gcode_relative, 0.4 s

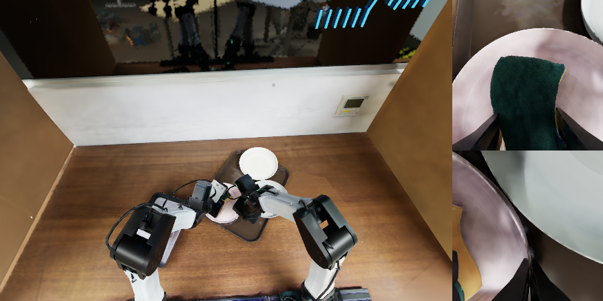R 316 -51 26, 19 24 -95, -61 -73 -31, 3. L 378 36 34, 55 -43 -72, -63 -78 -2, 46. Camera -69 26 889, 65 -3 -76, -6 -100 -1

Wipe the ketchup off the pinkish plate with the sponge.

T1 G91 G1 X0.0 Y0.1 Z1.0 A0.0 B0.0 C0.0 S0.0
T2 G91 G1 X7.2 Y13.9 Z-1.5 A-0.1 B0.7 C-0.2 S4.3
